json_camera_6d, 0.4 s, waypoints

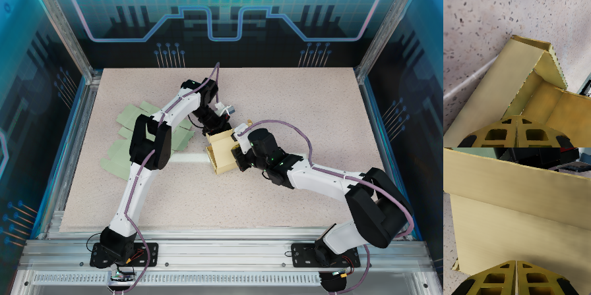R 48 5 963, -51 -23 83, 77 -56 32, 0. L 26 -30 1051, 63 63 45, 67 -15 -73, 0. Camera 946, 0 -50 -86
{"right": {"position": [0.048, 0.005, 0.963], "rotation": [-0.391, -0.800, -0.456, 0.768, -0.556, 0.317], "gripper": 0.000}, "left": {"position": [0.026, -0.030, 1.051], "rotation": [0.392, -0.760, 0.518, 0.668, -0.152, -0.729], "gripper": 0.000}}

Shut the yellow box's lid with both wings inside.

{"right": {"position": [0.045, -0.003, 0.958], "rotation": [-0.395, -0.792, -0.466, 0.753, -0.569, 0.329], "gripper": 0.000}, "left": {"position": [0.030, -0.031, 1.047], "rotation": [0.374, -0.789, 0.487, 0.676, -0.127, -0.726], "gripper": 0.000}}
